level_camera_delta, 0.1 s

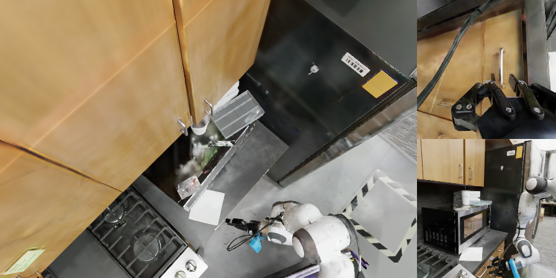R 98 1677 35, -91 36 21, -30 -92 26, 36. Camera 1589, 0 96 28, 100 0 0

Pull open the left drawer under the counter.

R485502492498498503499
